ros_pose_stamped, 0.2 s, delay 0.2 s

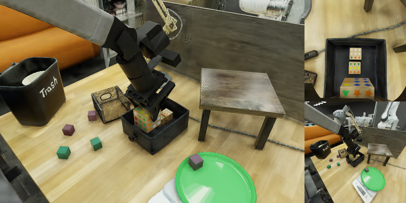R 470 -110 91, 43 -6 -90, -12 -99 1, 52. Camera 143 -405 468, 61 51 -60, 63 -78 -2
pose: {position: {x: 0.4700, y: -0.1100, z: 0.0912}, orientation: {x: 0.974, y: -0.056, z: 0.221, w: 0.016}}
gripper: {position: 0.0525}

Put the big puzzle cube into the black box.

pose: {position: {x: 0.4686, y: -0.1096, z: 0.0604}, orientation: {x: 0.974, y: -0.060, z: 0.217, w: 0.018}}
gripper: {position: 0.0388}
